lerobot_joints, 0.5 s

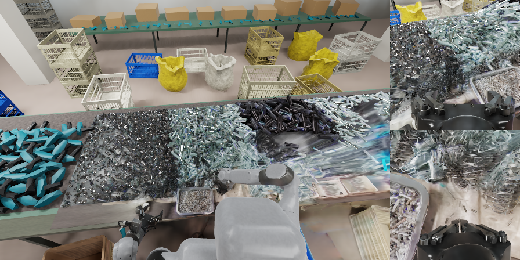R joints 30 74 -107 78 148 -36 29, 479 -82 -14, 0 1 -100, 36 -93 -1, 3. L joints 118 -70 -70 -137 -27 30 30, 309 328 192, 80 -21 -56, -26 -96 -2, 88. Camera -48 77 1264, 67 3 -74, 4 -100 -1
{"right_j1.pos": 30.0, "right_j2.pos": 74.0, "right_j3.pos": -106.5, "right_j4.pos": 78.1, "right_j5.pos": 147.8, "right_j6.pos": -35.6, "right_j7.pos": 29.5, "right_grip.pos": 3, "left_j1.pos": 118.3, "left_j2.pos": -70.1, "left_j3.pos": -70.5, "left_j4.pos": -136.8, "left_j5.pos": -27.1, "left_j6.pos": 30.3, "left_j7.pos": 29.6, "left_grip.pos": 100}

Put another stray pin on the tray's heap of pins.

{"right_j1.pos": 37.5, "right_j2.pos": 72.3, "right_j3.pos": -106.7, "right_j4.pos": 83.8, "right_j5.pos": 152.5, "right_j6.pos": -37.5, "right_j7.pos": 31.9, "right_grip.pos": 0, "left_j1.pos": 118.3, "left_j2.pos": -70.1, "left_j3.pos": -70.5, "left_j4.pos": -136.8, "left_j5.pos": -27.1, "left_j6.pos": 30.3, "left_j7.pos": 29.6, "left_grip.pos": 100}
